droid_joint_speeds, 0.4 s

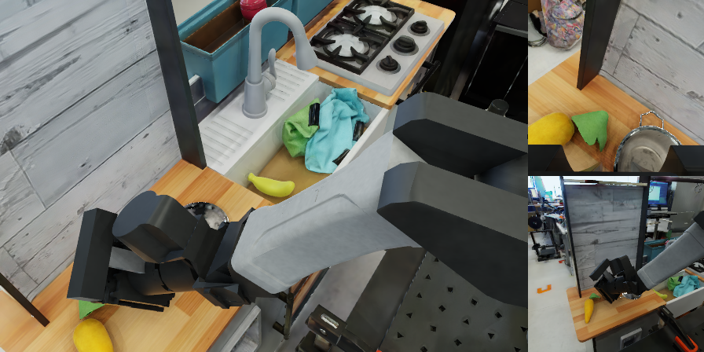R joints 19 165 111 18 -3 -22, 607 200 28, 75 31 -59, 54 -79 27, 32. Camera 299 310 603, 37 -50 -78, -80 -60 0

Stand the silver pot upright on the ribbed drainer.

[0.00, 0.03, 0.03, 0.00, 0.00, 0.00, 0.57]
